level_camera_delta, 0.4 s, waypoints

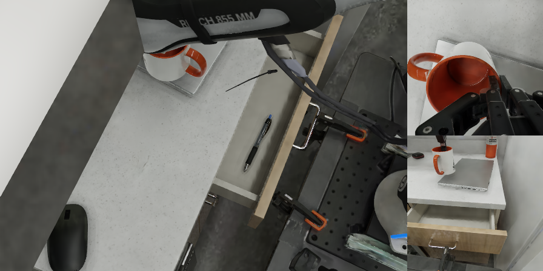R -101 740 406, 1 100 0, -98 1 21, 5. Camera 1058, 0 95 30, 100 0 0

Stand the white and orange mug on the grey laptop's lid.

R507505545500482500496
